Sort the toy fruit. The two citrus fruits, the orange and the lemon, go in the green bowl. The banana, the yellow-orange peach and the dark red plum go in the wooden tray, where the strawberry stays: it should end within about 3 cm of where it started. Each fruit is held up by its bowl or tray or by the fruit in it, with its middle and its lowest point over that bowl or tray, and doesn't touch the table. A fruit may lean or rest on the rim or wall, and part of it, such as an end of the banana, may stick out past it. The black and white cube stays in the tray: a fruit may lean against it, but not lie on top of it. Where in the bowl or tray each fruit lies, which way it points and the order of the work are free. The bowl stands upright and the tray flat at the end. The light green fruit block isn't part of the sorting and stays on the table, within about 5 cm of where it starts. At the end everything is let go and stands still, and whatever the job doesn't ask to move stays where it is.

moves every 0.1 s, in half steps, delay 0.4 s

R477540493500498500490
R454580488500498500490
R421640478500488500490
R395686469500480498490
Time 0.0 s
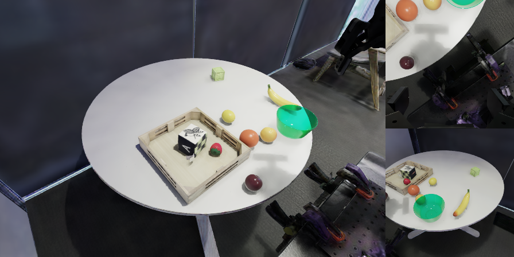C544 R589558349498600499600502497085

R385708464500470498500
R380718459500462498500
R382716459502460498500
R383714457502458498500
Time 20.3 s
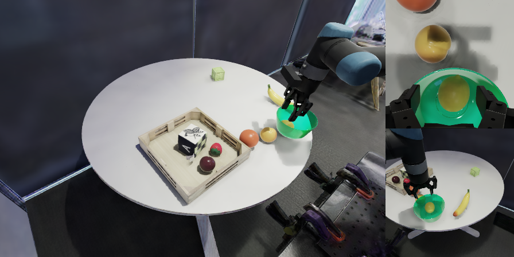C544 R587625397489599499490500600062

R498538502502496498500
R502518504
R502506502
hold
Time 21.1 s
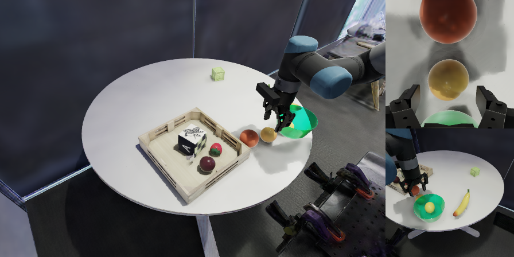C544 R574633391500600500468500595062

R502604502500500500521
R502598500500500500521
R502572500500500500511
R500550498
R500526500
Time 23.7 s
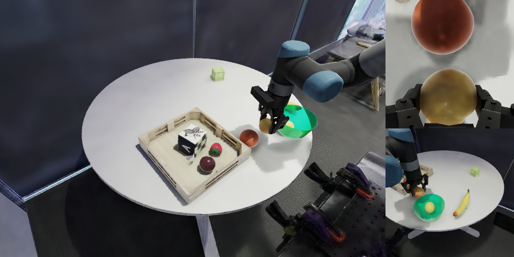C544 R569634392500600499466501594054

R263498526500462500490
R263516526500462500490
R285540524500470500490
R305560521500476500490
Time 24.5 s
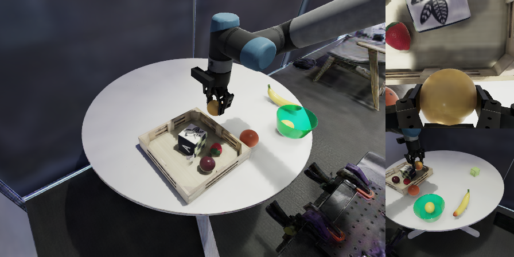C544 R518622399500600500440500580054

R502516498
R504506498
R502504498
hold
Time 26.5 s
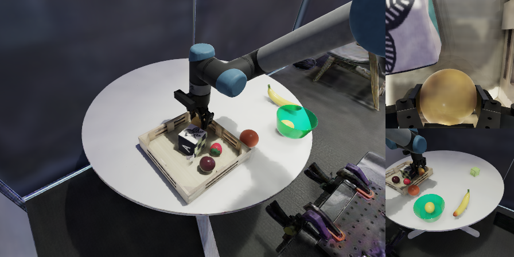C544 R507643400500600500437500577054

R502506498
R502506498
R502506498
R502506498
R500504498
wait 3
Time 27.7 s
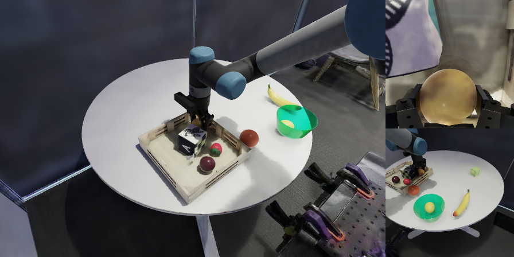C544 R507645400500600500437500577054

R498498500500502500531
R500456500500502500531
R500414500500500500531
R525402491500504500530
R550400481502506502515
R618416459502522502500
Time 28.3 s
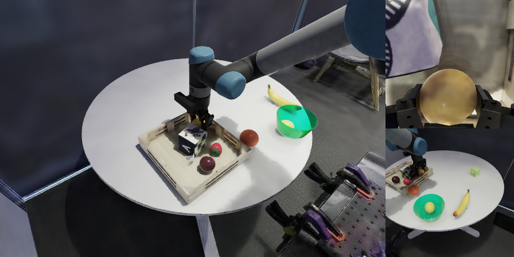C544 R507645400500600500437500578054

R678432439502540502500
R712448426500552500500
R729458418500560500500
R720474421500554500500
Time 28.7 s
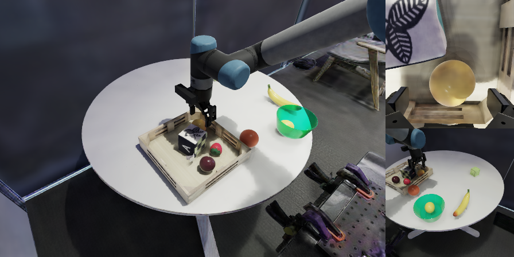C544 R509636399500600500438501578085

R706486425500548500500
R658508441500532500500
R613526457502518500500
R559524476502508500500
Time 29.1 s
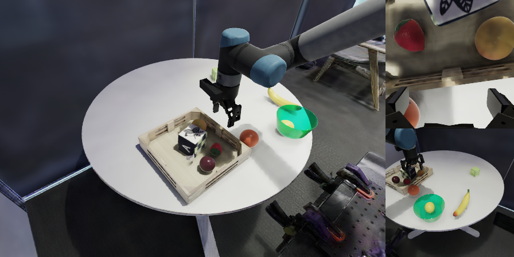C544 R532629391500600500454500589085

R519518493
R502510500
R496504502
R496502502
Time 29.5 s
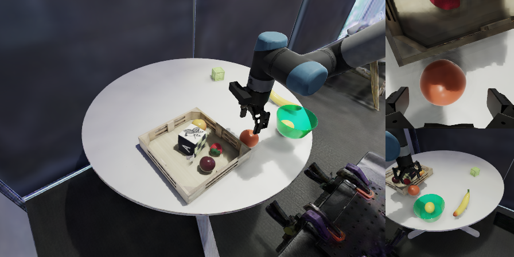C544 R552629384500600499468501595085

hold
hold
hold
hold
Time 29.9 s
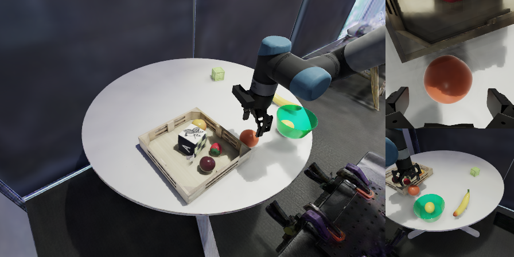C544 R553631383500600500469500595085

hold
R504548499
R506596497
R505606495
R505602495
R505576495
R503552496
R503528496
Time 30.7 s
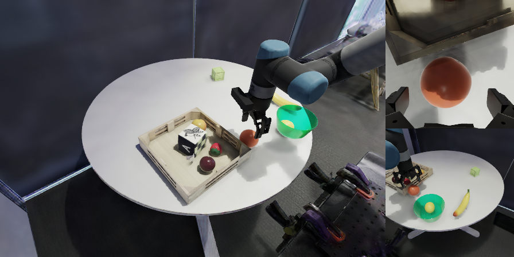C544 R553635384500600501468499595085

R504512498
R504504498
R504502498
R504502498
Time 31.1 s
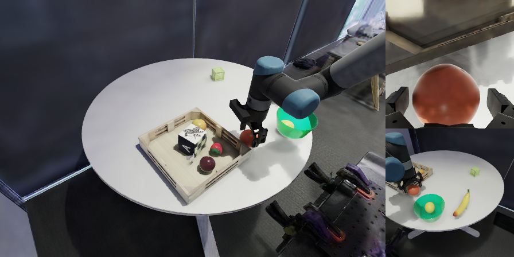C544 R553645383500600501468499595085

R504502498
R504502498
R504502498
R504500498
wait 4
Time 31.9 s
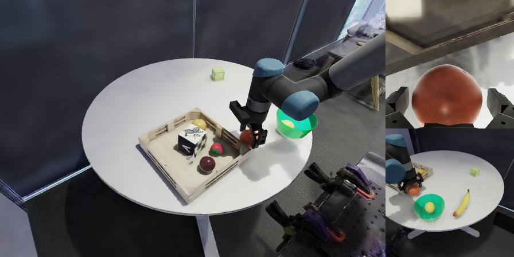C544 R553646383500600501468500595085

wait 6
R498500500500498502460
R498500500500498502460
R500500500500498502460
hold
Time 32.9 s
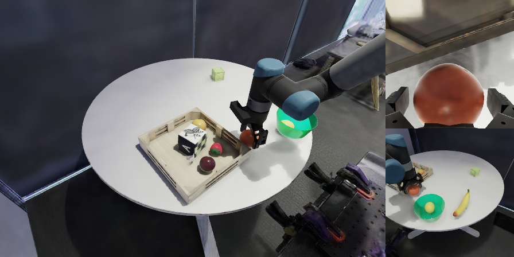C544 R554646383501600500468500595085

R500500500500500500460
R502500500500500500460
R504476499500500498460
R506452501500500498460
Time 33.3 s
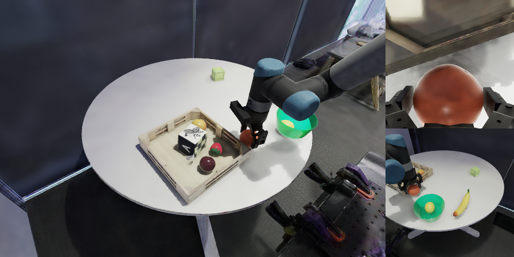C544 R553646383500600500468500595071

R529402508498502498460
R549358518500504500490
R599338536500512500490
R644332552500518500490
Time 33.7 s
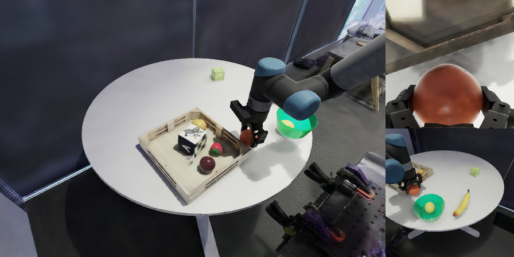C544 R553645383500600501467499595066

R686372565500522500490
R713412573500524500490
R726452576500524500490
R730480575500522500490
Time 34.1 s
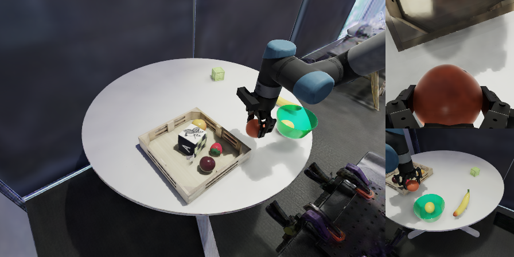C544 R559631385500600500469500595066

R710496568498518498490
R692504562498514498490
R634530541498510498490
R584552523498504500490
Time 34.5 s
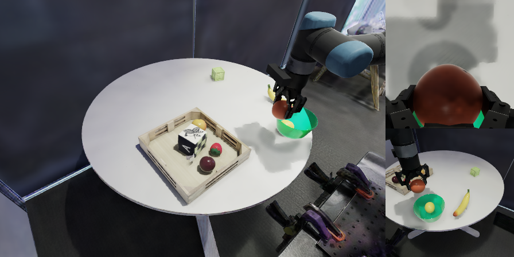C544 R583618394500600501478499598066

R537546509
R506532499
R495518495
R491510495
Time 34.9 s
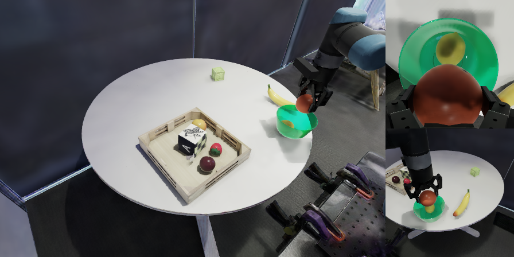C544 R605618402500600500484500599066

R493506495
R496506497
R496504497
R498504498
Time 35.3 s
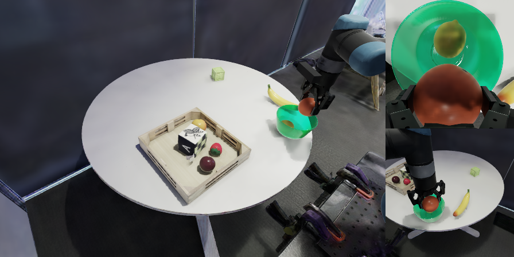C544 R608622403499600500485500599066

R498504498
hold
hold
hold
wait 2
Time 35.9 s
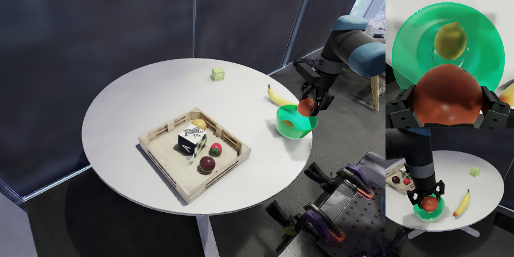C544 R608623402499600500485500599066

hold
R500538500
R500576500
R500586500
R500586500
R500570500
R500554500
R500538500
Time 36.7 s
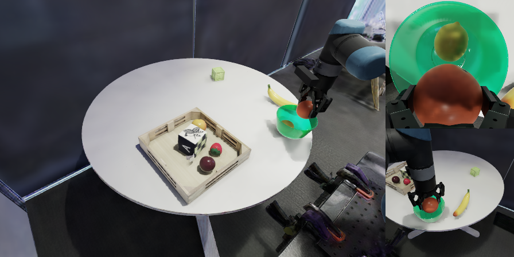C544 R608627402499600500485500599066

R500526498
R500514498
R500506498
hold
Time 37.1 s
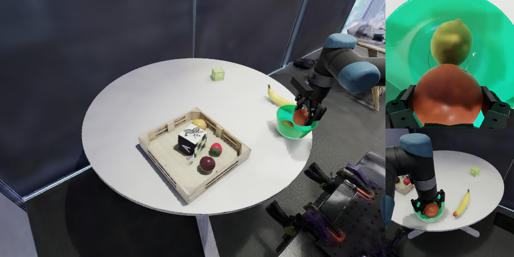C544 R608636402499600500485500599066

hold
hold
hold
R500500500502500500515
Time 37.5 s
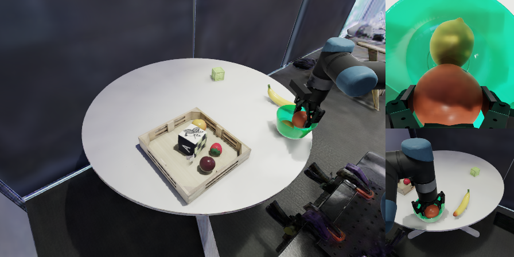C544 R608638402499600500485500599066

R500498500502500500515
R500454500502500500515
R500408500500500500515
R497368523500512500515
R496340545500526500500
R488360598500558500500
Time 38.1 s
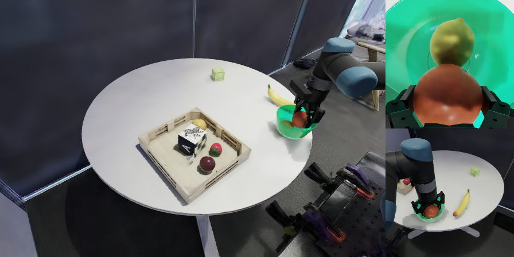C544 R608638402500600500485500599066

R484388645500588500500
R479432682500612500500
R478468706500626500500
R476518707500630500500
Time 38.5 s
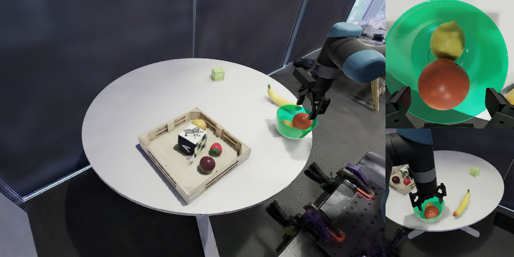C544 R607625404500600500489500599081

R477558701500630500500
R481596666500606500500
R485624633500582500500
R489616590500552500500
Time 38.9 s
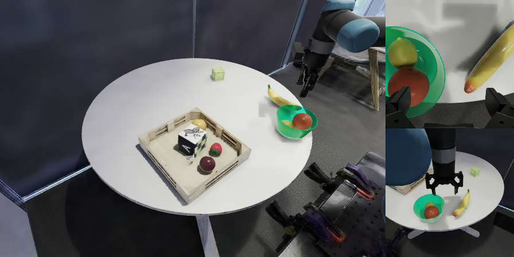C544 R605615424500600500531500595081

R493602555500530500500
R498564529500514500500
R499532510500504500500
R501512504
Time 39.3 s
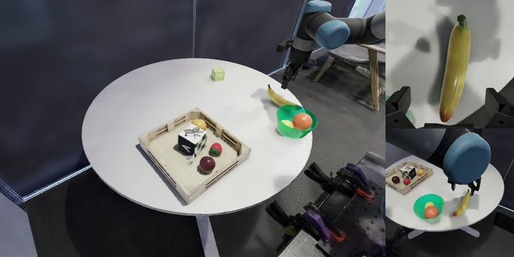C544 R603625444500600500570500572081

hold
hold
hold
R500548502500498500480
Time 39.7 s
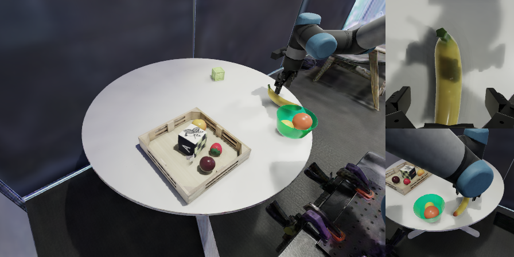C544 R602634449500600500576500565081

R500594502498498500480
R500604502498500500480
R500600500
R500574500500500500490
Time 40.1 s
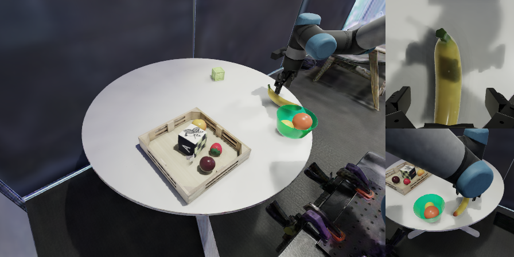C544 R602634449500600500576500565081

R500550498
R500528498
R500512498
R500504498
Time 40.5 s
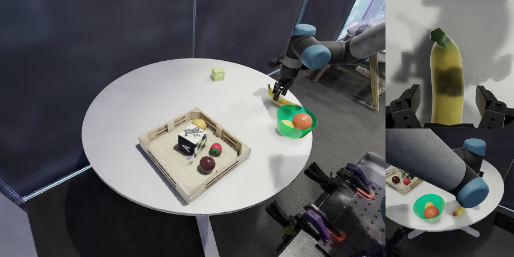C544 R602645449500600500576500566061

hold
hold
hold
R500500500500500500460
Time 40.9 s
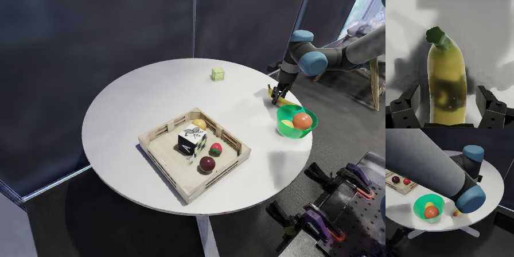C544 R602649449500600500576500566061

R500500500500500500460
R500500500500500500460
hold
R500500500500500500460
R500500500500500500462
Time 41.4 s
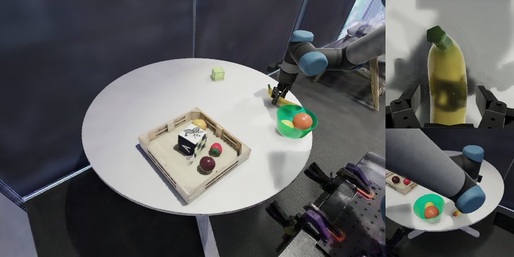C544 R602649449500600500576500566061

R500470500500500500466
R500442500500500500466
R496388499500500500466
R492340497
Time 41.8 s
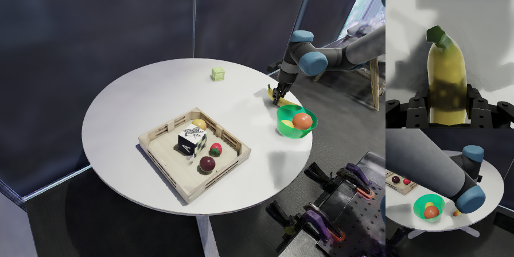C544 R602649449500600500576500566034

R444320471
R398312443500498500490
R348340413500496500490
R311368391500494500490
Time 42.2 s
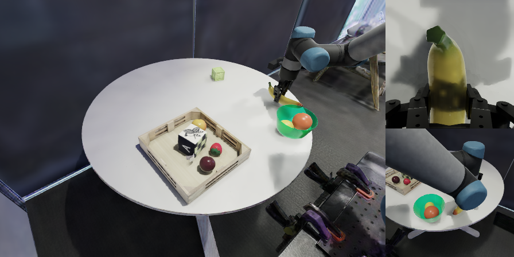C544 R602643449500600500576500566034

R293406379500492500490
R284434373500490500490
R282456371500488500490
R282470371502488500490
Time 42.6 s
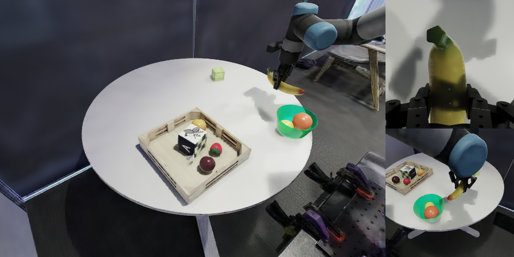C544 R592623443500600500575500566034

R284480371502488500490
R284486371502488500490
R284492371500488500490
R282496373500490500490
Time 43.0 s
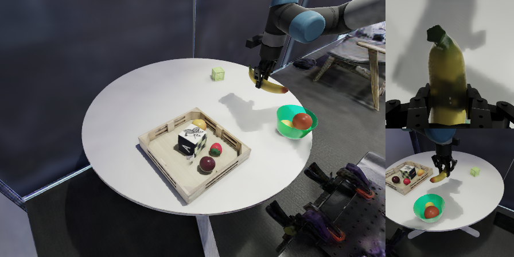C544 R566614429500600499572500569034

R282502373500490500490
R282508373500490500490
R282516373500490500490
R284522373500488500490
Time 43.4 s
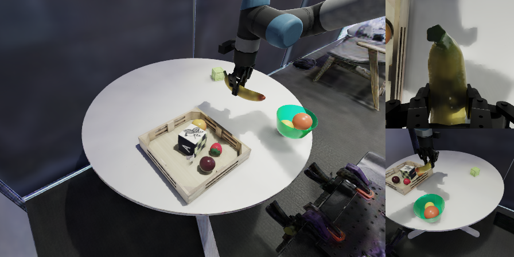C544 R540613413500600500568500573033

R284534373500490500490
R286544374500490500490
R299564383500494500490
R312580389
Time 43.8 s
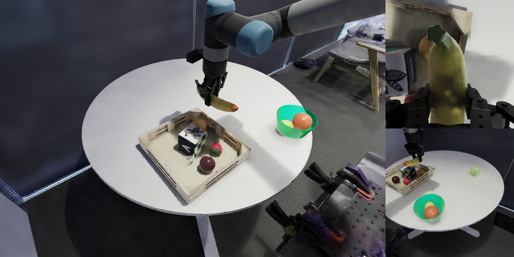C544 R514613398500600500565500576033

R365586421
R412586447
R458560475
R489534495
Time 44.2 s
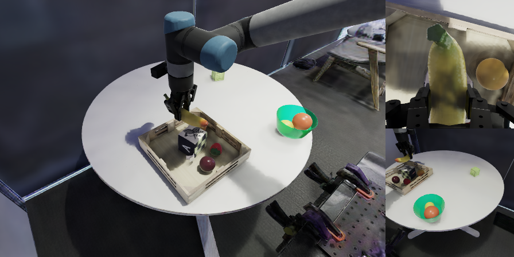C544 R489619383500600500562500579033

R502514504
R505504507
R505502505
R503500506
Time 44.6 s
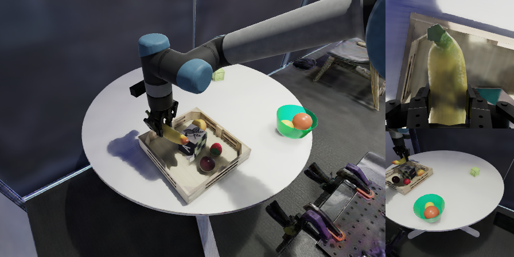C544 R476628376501600500561500579033

R503500506
R501498506
R501498506
R501498504
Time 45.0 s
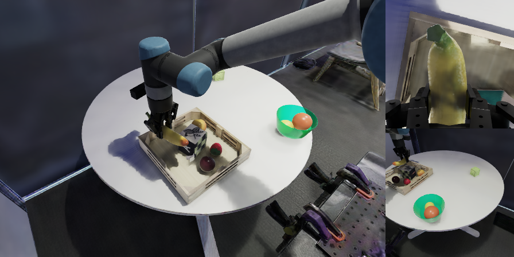C544 R477630376501600500561500579033

hold
hold
hold
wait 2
R500546498
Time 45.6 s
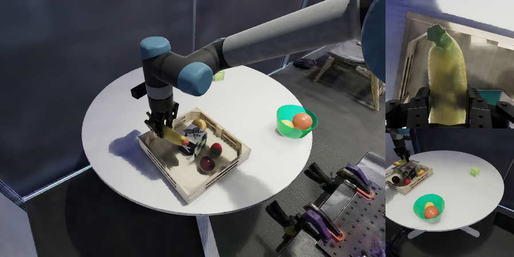C544 R477630376500600500561500579033

R502592498
R502608498
R503612496
R503592496
R503574496
R503552496
R503538496
R503524496
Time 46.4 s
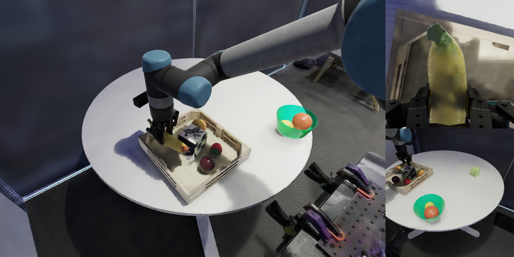C544 R477640377500600500561500579033

R503514496
R503510496
R503508496
R503508496
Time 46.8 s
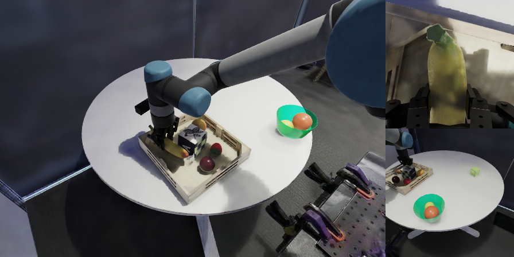C544 R477646377500600500561500579033

R503508496
R503508496
R504508498
R502506498
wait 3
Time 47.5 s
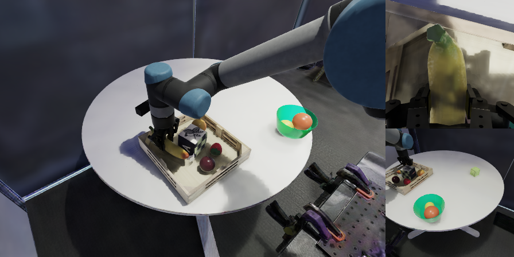C544 R477647376500600500561500579033

R500498500500500502516
R500496500500500502516
R500450500500500502516
R498400502500500500516
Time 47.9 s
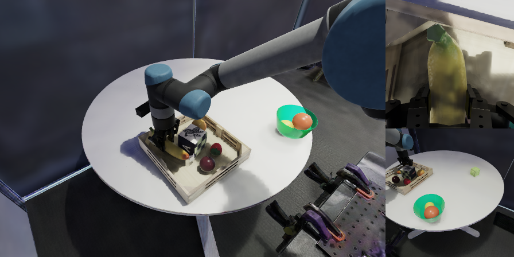C544 R477648376500600500561500579033

R498344502500500500515
R498300502
R499324504
R499358504
